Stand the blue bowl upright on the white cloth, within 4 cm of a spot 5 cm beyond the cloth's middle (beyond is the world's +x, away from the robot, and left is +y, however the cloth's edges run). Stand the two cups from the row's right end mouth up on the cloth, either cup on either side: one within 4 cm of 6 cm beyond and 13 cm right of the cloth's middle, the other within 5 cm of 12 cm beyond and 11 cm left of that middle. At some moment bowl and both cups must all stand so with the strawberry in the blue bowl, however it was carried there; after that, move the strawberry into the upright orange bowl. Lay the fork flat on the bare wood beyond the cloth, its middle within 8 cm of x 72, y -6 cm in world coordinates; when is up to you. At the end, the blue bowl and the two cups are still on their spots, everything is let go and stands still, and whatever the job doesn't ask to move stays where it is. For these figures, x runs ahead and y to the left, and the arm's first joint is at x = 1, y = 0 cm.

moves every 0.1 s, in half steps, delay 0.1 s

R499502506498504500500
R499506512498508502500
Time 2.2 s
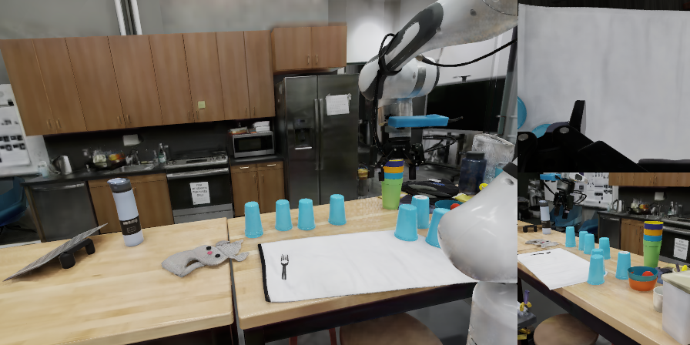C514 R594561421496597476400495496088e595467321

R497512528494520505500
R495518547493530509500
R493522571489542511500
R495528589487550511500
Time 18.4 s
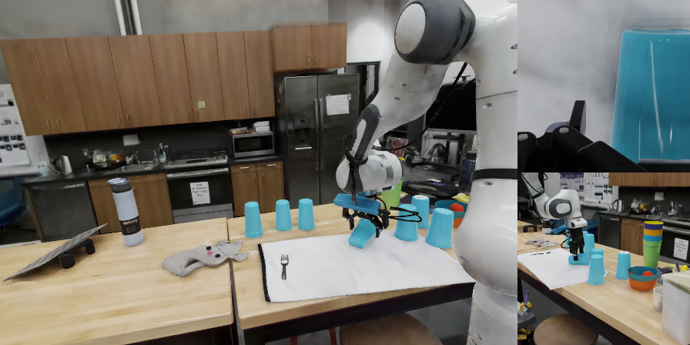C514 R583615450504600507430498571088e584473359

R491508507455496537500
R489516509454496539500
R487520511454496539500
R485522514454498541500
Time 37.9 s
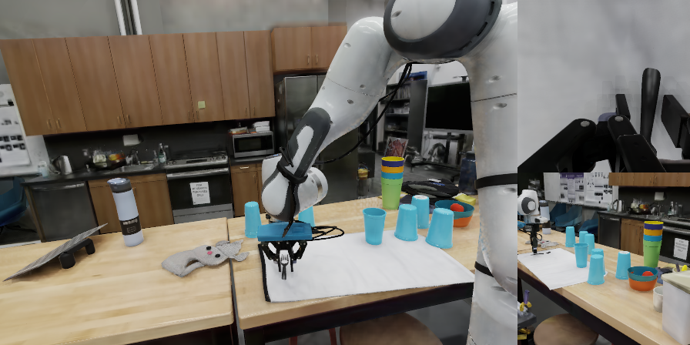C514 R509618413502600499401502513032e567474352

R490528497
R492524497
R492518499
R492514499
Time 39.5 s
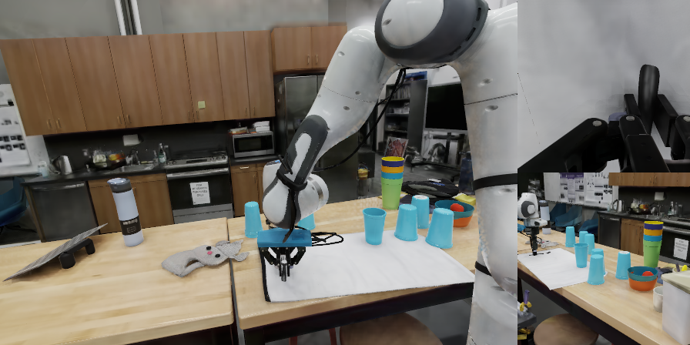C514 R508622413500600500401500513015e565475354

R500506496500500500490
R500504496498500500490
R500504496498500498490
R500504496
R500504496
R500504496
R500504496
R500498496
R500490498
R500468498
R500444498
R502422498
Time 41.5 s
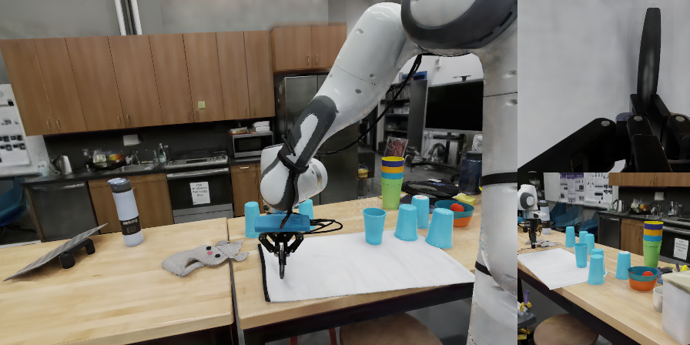C514 R507611412499600499401499513011e571472348

R509470505
R507470505
R505476508
R505486508
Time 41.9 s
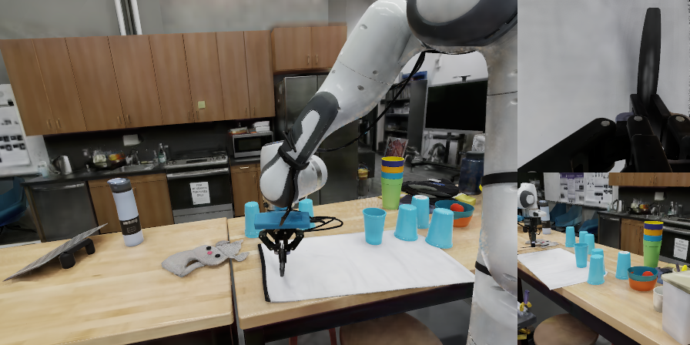C514 R507609412500600499401500513011e572471347

R505496506
R504504504
R502506502
R500506502
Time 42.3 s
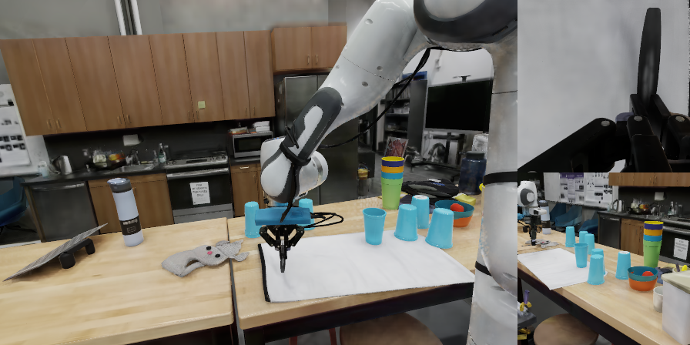C514 R508607413500600500401500513011e574471346

R498506500
R498506500
R498506500
R498506500
R498504500
R498502500
hold
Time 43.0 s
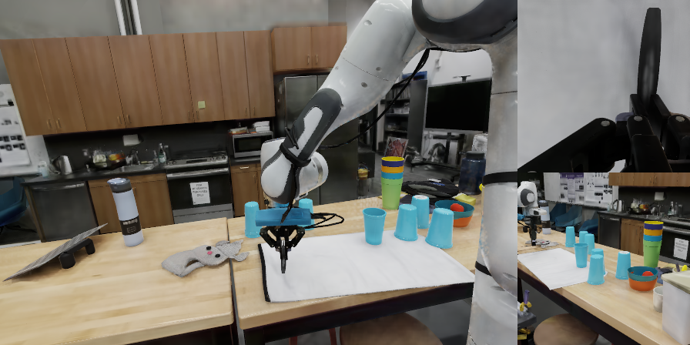C514 R508607413501600499401501513011e574471346

R496500502
R496500502
R496500502
R496500502
R496500502
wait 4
R503492508
R508484515
R522462536
R536442555
R552416573
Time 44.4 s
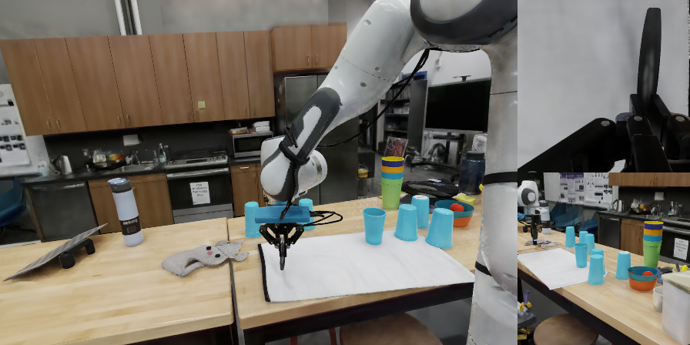C514 R508606416500600500401500514011e574471347

R565396586498496500490
R572388591498494500490
R574392593498494498490
R569416585496494498490
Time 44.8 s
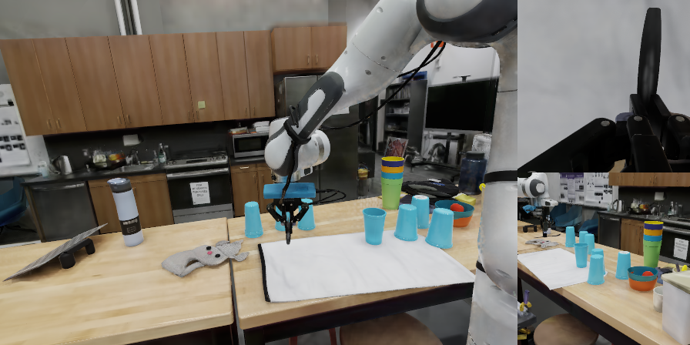C514 R515593431499600501401499514011e578470346

R562442578496494498490
R555462571496494498490
R551480571494494499490
R550494575494494499490
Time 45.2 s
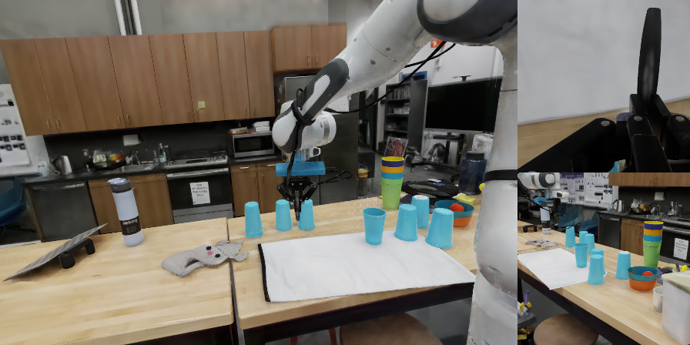C514 R524584442499600503401499513011e580470347

R548500580494494499490
R534504557492496501490
R532502557492496501490
R532500561492496503490
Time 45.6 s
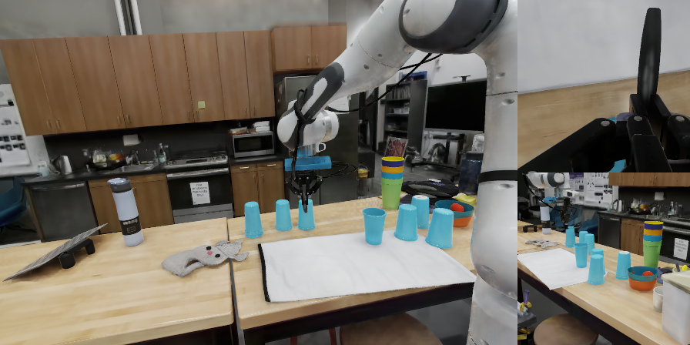C514 R532583454501600503401501512011e578471352

R537498571492496503490
R530498555492496503490
R532498559492496503490
R533500563492496505490
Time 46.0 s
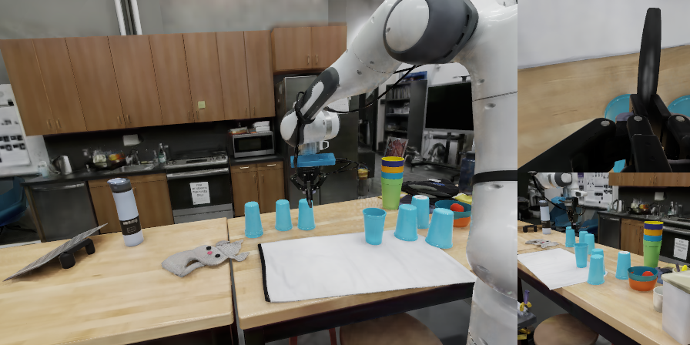C514 R538583465502600503401502512011e576474358

R538498573492496505490
R530500557492496505490
R530500561492496505490
R529500565492496505490
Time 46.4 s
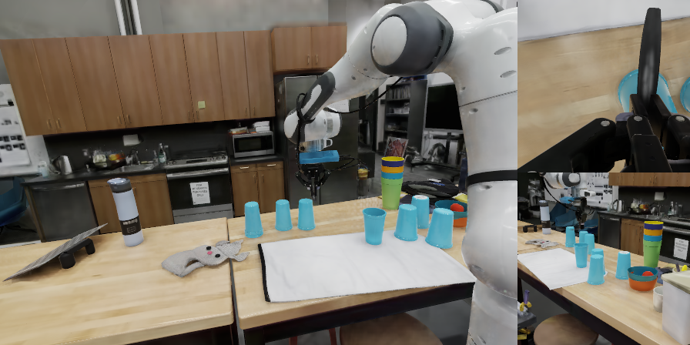C514 R544583475502600503401502511011e574477364

R536498577492496505490
R528500561492498505490
R531502565492498505490
R531502569492496505490
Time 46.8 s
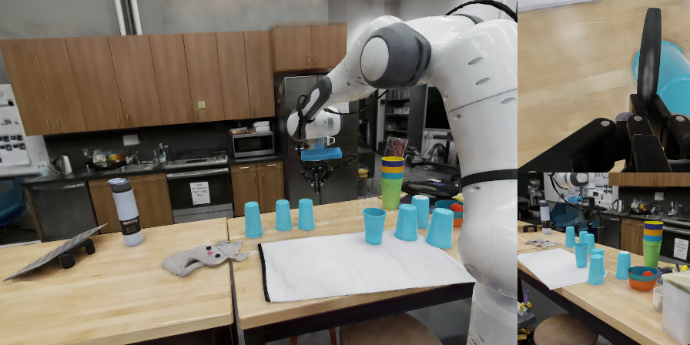C514 R550583484502600503401502511011e573481370

R536502577495496507490
R526500562495496507490
R526518560495496507490
R526534560493496507490
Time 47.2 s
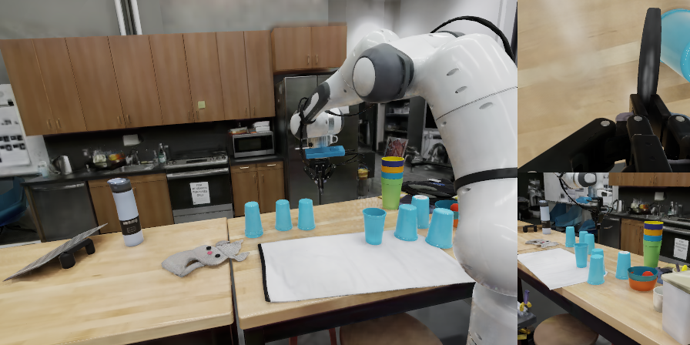C514 R556583495503600503401502511011e572487378

R519534552493496507490
R514556541495496507490
R507572531495496507490
R502580522495496507490
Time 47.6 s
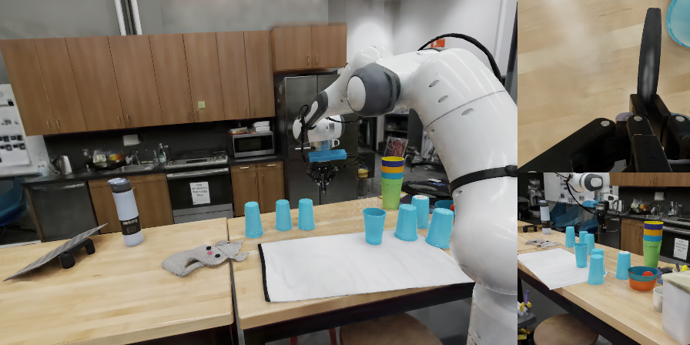C514 R560590501503600501401503510011e572493385

R498588520497496508490
R498592520499496510490
R496590519501496510490
R495570515501498510490
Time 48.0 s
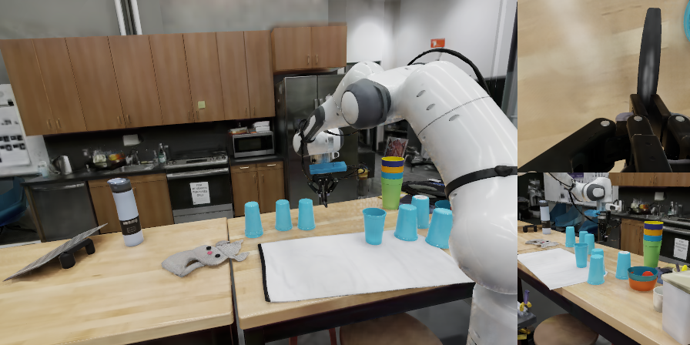C514 R561601502504600499401504509011e570498389

R495560513501498510490
R493548509501498510490
R493542509501498510490
R495538509499498510490
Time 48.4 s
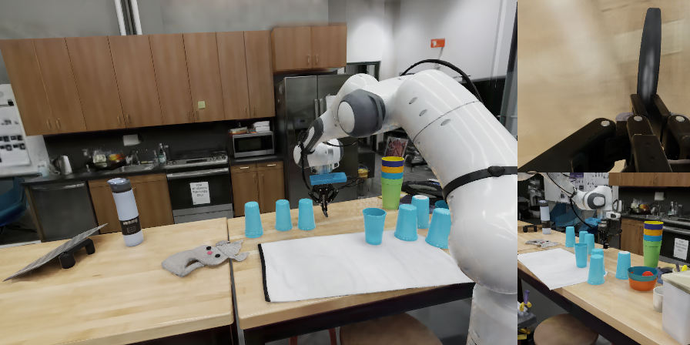C514 R561613504504600500401504509011e569503393

R495532507499498510490
R495526509499498510490
R495518509501498510490
R493516509501498512490
